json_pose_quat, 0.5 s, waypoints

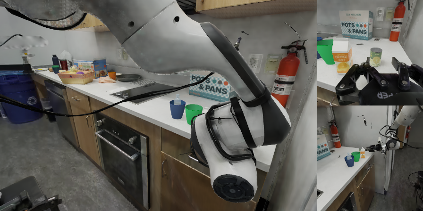R 738 -272 248, 96 24 -12, 25 -97 4, 64. Camera 162 -385 537, 71 61 -37, 65 -76 0
{"arm": {"position": [0.738, -0.272, 0.248], "rotation": [0.066, -0.741, -0.108, -0.659], "gripper": 0.064}}

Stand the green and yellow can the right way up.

{"arm": {"position": [0.726, -0.267, 0.234], "rotation": [0.085, -0.744, -0.093, -0.656]}}
